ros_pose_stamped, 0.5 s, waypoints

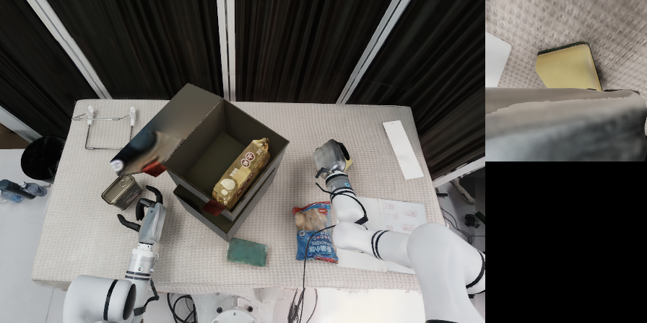R 535 -299 46, 8 -43 -90, 88 45 -14, 86, tips -24 80 130, -33 151 138, -31 81 79, -47 80 71, -69 77 75. L 403 291 61, 57 73 -37, 79 -61 0, 95, tips 11 73 137, 23 155 144, 27 77 83, 41 81 70, 58 76 64. Camera 210 1 861, 37 -2 -93, 1 -100 2
right_pose: {position: {x: 0.5352, y: -0.2986, z: 0.0462}, orientation: {x: 0.496, y: 0.838, z: -0.171, w: 0.148}}
right_gripper: {position: 0.0856}
right_thumb: {thumb_x: -0.0239, thumb_y: 0.0805, thumb_z: 0.1300}
right_index: {index_x: -0.0327, index_y: 0.1512, index_z: 0.1375}
right_middle: {middle_x: -0.0312, middle_y: 0.0812, middle_z: 0.0792}
right_ring: {ring_x: -0.0471, ring_y: 0.0802, ring_z: 0.0714}
right_little: {little_x: -0.0692, little_y: 0.0774, little_z: 0.0755}
left_pose: {position: {x: 0.4030, y: 0.2909, z: 0.0614}, orientation: {x: -0.744, y: -0.365, z: -0.502, w: 0.247}}
left_gripper: {position: 0.0951}
left_thumb: {thumb_x: 0.0115, thumb_y: 0.0729, thumb_z: 0.1366}
left_index: {index_x: 0.0229, index_y: 0.1546, index_z: 0.1437}
left_middle: {middle_x: 0.0271, middle_y: 0.0770, middle_z: 0.0830}
left_ring: {ring_x: 0.0409, ring_y: 0.0807, ring_z: 0.0702}
left_little: {little_x: 0.0575, little_y: 0.0764, little_z: 0.0639}

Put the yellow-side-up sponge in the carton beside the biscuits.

right_pose: {position: {x: 0.5413, y: -0.3075, z: 0.0197}, orientation: {x: 0.495, y: 0.839, z: -0.174, w: 0.147}}
right_gripper: {position: 0.0919}
right_thumb: {thumb_x: -0.0238, thumb_y: 0.0809, thumb_z: 0.1297}
right_index: {index_x: -0.0328, index_y: 0.1507, index_z: 0.1376}
left_gripper: {position: 0.1010}
left_index: {index_x: 0.0230, index_y: 0.1545, index_z: 0.1438}
